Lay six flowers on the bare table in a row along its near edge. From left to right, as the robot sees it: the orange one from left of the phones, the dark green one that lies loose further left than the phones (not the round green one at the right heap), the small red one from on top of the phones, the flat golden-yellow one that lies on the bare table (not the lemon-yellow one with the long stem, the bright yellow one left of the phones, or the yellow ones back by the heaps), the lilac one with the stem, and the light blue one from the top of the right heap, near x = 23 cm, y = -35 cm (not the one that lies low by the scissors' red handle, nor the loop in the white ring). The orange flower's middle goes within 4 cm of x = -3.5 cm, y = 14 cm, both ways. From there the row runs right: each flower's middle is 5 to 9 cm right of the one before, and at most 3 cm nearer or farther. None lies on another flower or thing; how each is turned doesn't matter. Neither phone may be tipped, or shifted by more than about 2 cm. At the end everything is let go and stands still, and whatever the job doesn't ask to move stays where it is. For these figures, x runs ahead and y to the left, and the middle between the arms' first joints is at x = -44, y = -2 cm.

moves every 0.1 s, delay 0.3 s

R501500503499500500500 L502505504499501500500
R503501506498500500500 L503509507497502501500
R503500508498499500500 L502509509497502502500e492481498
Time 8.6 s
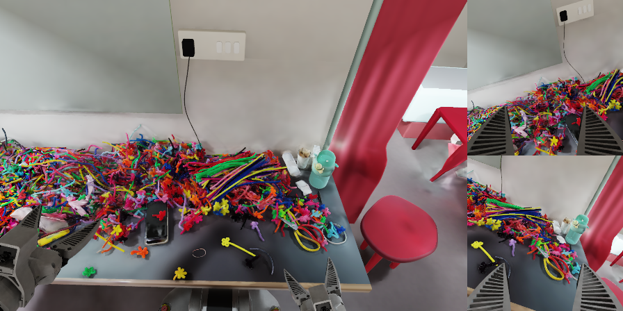C544 R562699341501539592594468513118e594644187 L411640345500535594596525491120e388652202

R503500507 L501507507e496481493
R503500507498500500492e494516503 L505511506497502500488
R504501508497500500492e494519505 L505512507497502501488
R505498510 L504510509497502501495
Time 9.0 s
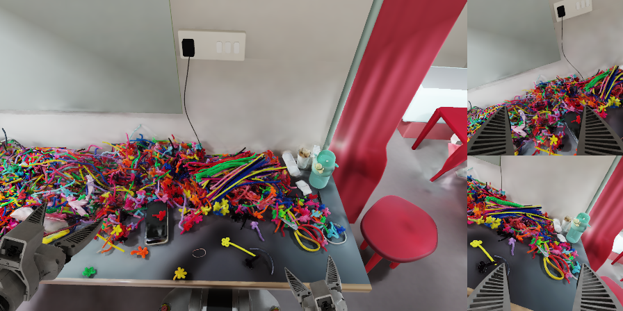C544 R562699343500541591594469514118e595647189 L411643347501537593596526488120e385648203

R504499509499500500500 L503509510497502501500e490476502
R504500508498500500500 L502510510497502501500e490474501
R504500509497499500500 L505514508496502501500
R503499509 L505512508497502501500
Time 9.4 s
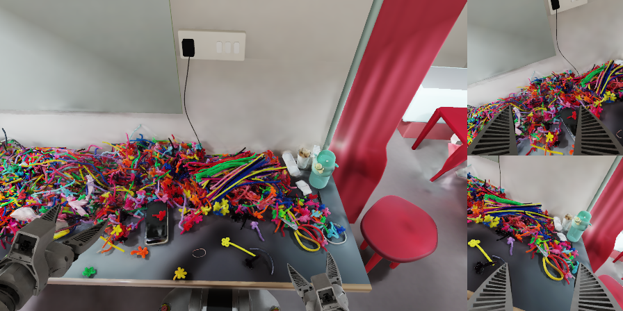C544 R564700346500544590594469516110e594653192 L414648350503541591595527484106e382643204

R501498506 L502506506
R502500506498500500492 L501506507498501501491e493484505
R504502508497500500492e512510521 L502509509497502501491e491480508
R506499512498499499500e514508523 L504513509496502501500
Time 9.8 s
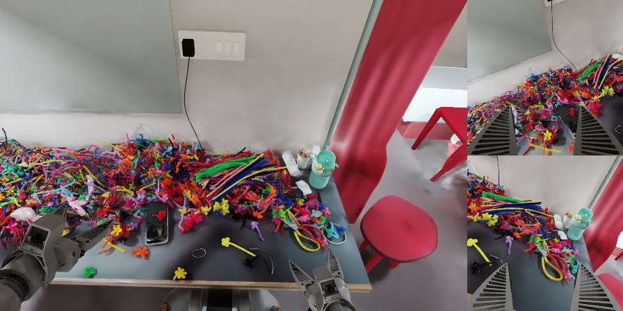C544 R565700349499547588594470517110e595658196 L415653353505545589594527481106e378636206

R505501511497499499500 L505512509497502501500
R504501511497499499500 L504510509497502501500
R506499512498500499500 L503509510497502501500
R506499512498500500500 L503510510497502501500
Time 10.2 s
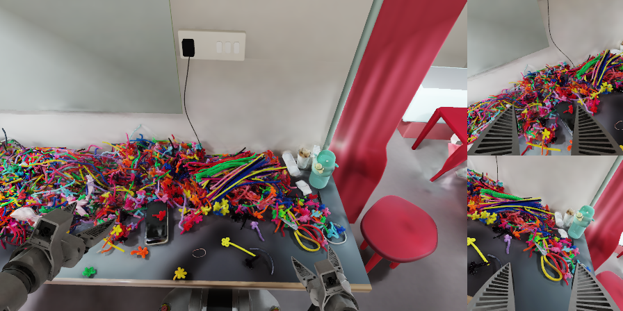C544 R567701351498551586594471519102e599662203 L417657357507549587593528477097e375630210

R505498510498500500500e512500520 L502509509498502502500
R506499510498500499492e514497520 L502509509498502502491e494487512
R505501510498499499492 L504510509497502501491e494485513
R506500511498499499500 L505512509497502500500
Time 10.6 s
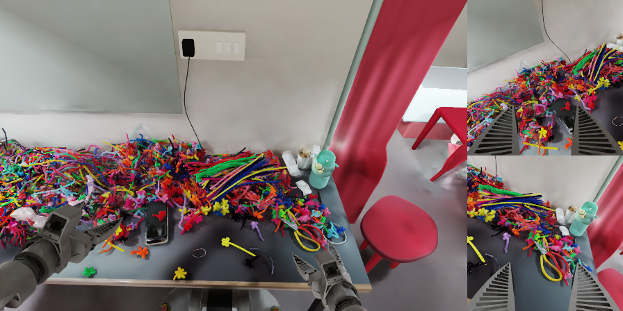C544 R568702355498555584594473521102e602666211 L418661360508553585592528473097e372626216

R505500511497499500500 L504511509497502501500
R505500511497499500500 L504510509497502501500
R507499512498500499500 L504511510497502501500
R506499511498500499500 L503511510497502502500
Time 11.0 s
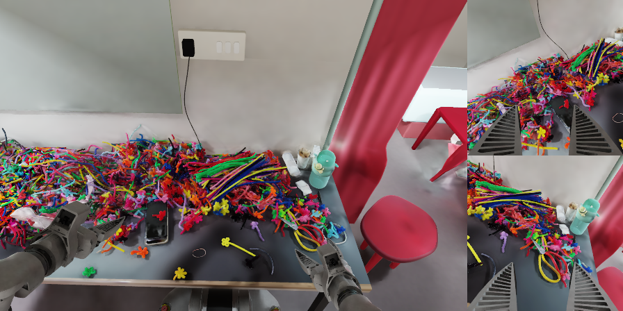C544 R570703358497558582594473523094e606665219 L420665363510556582591528470087e369622222

R504500509498500499500 L503509509498502501500
R504502509497499500492 L503509509498502501491
R504502510497499500492e511490517 L504510509497502501491
R505501510497499499500e512488518 L504511510497502501500
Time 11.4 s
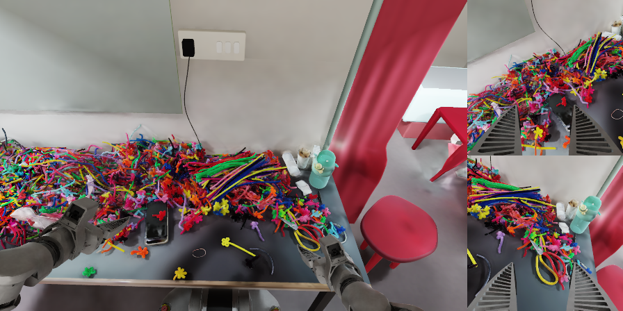C544 R572703362497561579594474524094e609665227 L421670367511559580590528466087e368619229

R505499511498500499500 L504511510497502501500
R506499512498500500500 L505510510497503501500
R505502510497499500500 L505511510497503501500
R504503509497499500500 L504511509497502501500
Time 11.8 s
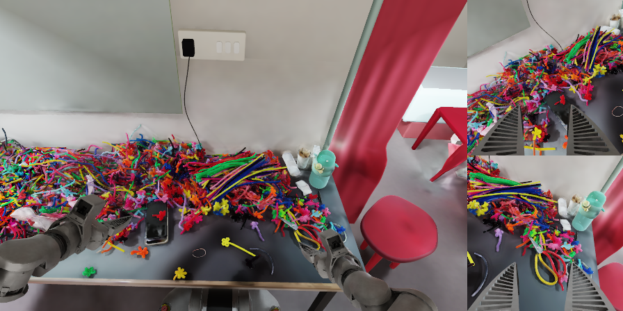C544 R573704366496564576593475526085e613663233 L423674370512563577588528463078e367617235

R502502507497499500500 L504509508497502501500
R503502508496499500494e508485517 L504509508496503502494
R504503510495499500494e509483520 L504511509495503502494
R505503512496499499500 L504513509494504502500
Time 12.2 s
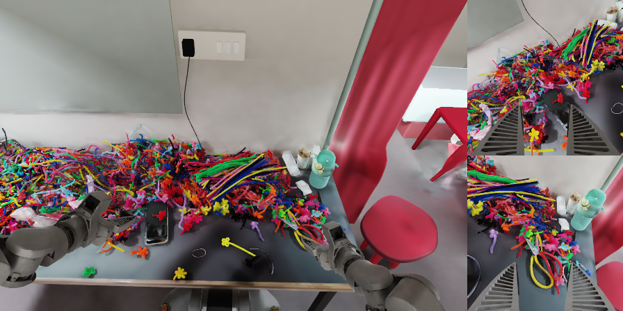C544 R576705370495567574593477527085e616660240 L424678374514566574587528459078e367614242

R505501513496499499500 L503513508494504503500
R504501513496499500500 L503512508494504503500
R504499511 L503509506496503502500
R503500509497499500493e501495516 L502504509497502502494
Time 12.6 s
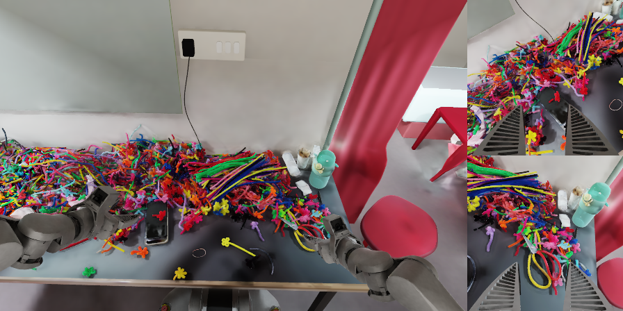C544 R578707373495572569593478530080e619654247 L426682377516571568584526453072e367611250

R503503510495499501493e502492521 L502500513497503502494
R506496515496499500500 L503491521497504503500
R506496514496499499500 L505490525497505503500e501508540
R506497514496499499500e503478520 L505490527496506503500e500507547
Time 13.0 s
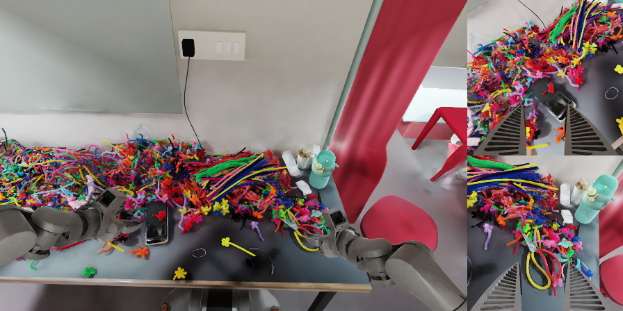C544 R579709376493576565593481532074e620649253 L427692377517577561582524447067e368612257

R505497512e501491515 L505487526497505503500e500508543
R505488517500500500493 L505488528496506503494e501515549
R504496513497500500493 L507488530496507504494e503511551
R506487520498500500500e494513526 L510489529496508504500e505501551
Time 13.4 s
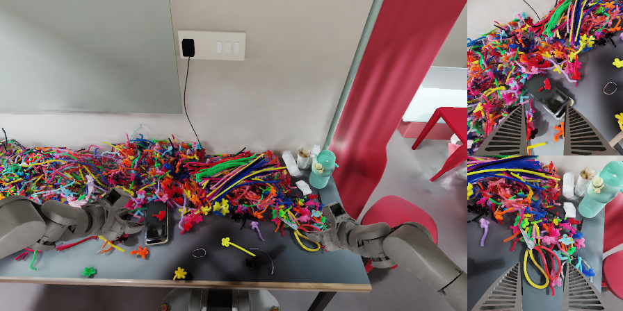C544 R581711380493581558592483535072e622642261 L428697378517581556580522444066e368616264

R506481525500499500500e489523530 L511489529496508504500e507491548
R502489521498499501500 L509488528496507504500e508485543
R499496511 L505483525499504503500e507485529
R500495513498499501494 L503483524500503502493
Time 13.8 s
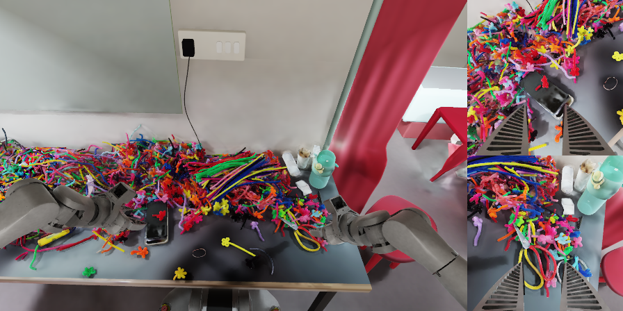C544 R584712383493584553592485536065e621643269 L430702381518586547576519437060e369620276

R504502511496499501494 L502494518498503501493
R503499513496499501500e494496521 L504498516497504501500
R503498513496499500500e495492521 L504503513496504502500
R506493517497500500500 L505502513496504502500
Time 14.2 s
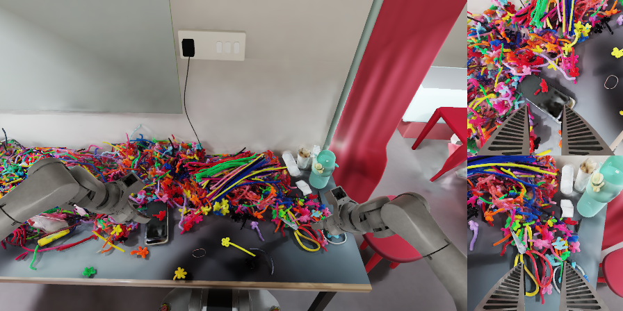C544 R585713387492587549592487538061e617649278 L432702387518590541570517431054e372616288

R503493514 L504499511498502501500
R502496511498499500493 L504500510498502501494
R504502509496499500493e497487516 L502507509495503502494e512487519
R505496515497500500500 L505506512495504501500e515484522
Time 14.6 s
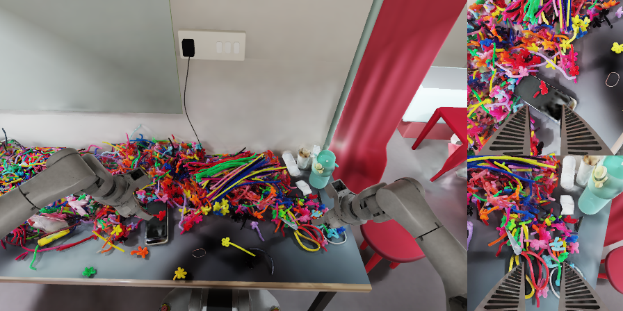C544 R587714392491590543592490539060e614647286 L434705391517593534566514426052e376614297

R505492519498500500500 L505496520498504501500
R503496514497499501500 L505500516498503501500
R502495512498499501500 L505502511498503501500
R501496510498500500500 L504503509497503501494e514488515
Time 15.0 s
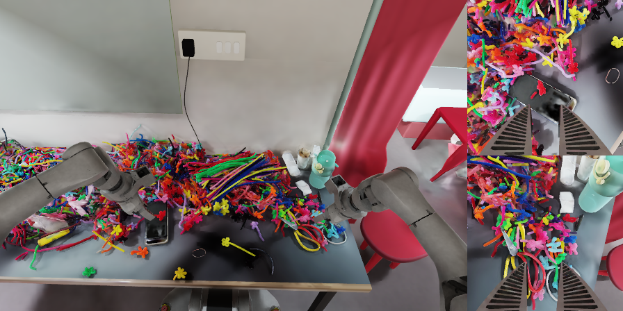C544 R589716394491592537591493540052e613644292 L434710393516595525562510423046e381610304

R501498509 L504503509497502501494e515487515
R502497508499499500500e498487508 L506497512499502501500
R501500506498499500500e499486507 L505500508498502501500
R501491512 L503502507498502501500
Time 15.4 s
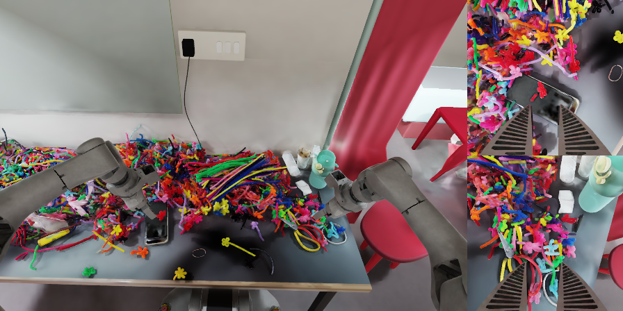C544 R590716398490594533591495541052e610641298 L435713396515597520559507420042e387607311

R499493510500500501500 L503502507498502500500
R501499506 L502502506498502500500
R500499505499499500500 L501501506
R500500504e499489505 L502501506499501501500e511491507
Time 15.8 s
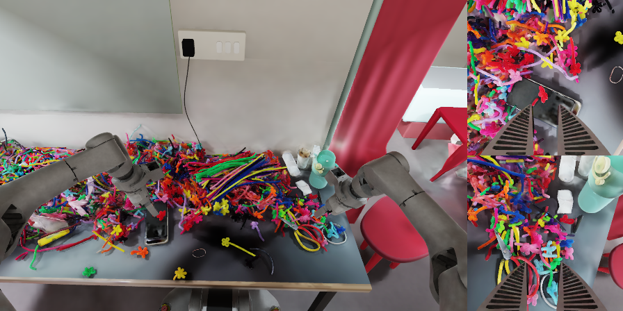C544 R591717399490595530591496542052e609638301 L437715398514598516557505418040e392605315

R500499505e499488504 L501502505e512490507
R501492510501500500500 L503496509500502500500
R501495506 L502497506
R500498503499500500494 L501499504
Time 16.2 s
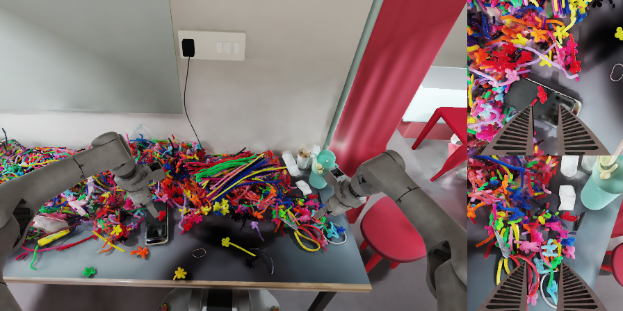C544 R591719400489596528590498543052e608636303 L437717399513598512556503417040e396604318

R501500502499500500494 L500500503499501501500
R501500503e499491503 L500502503
R501501503e500489503 L502501505
R500493509501500500500 L501501504499501501500
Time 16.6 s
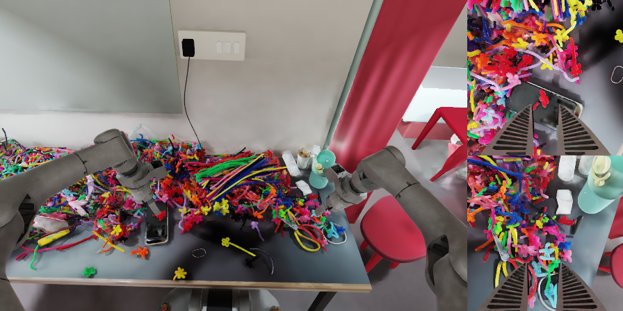C544 R592717402489596527590498543048e607634304 L438717400514598511554502416040e398602320

R500495507 L500503503e511497506
R500499504499499500500 L501502504499502500500
R501501503 L502499506
R500499504 L501499504499501500500
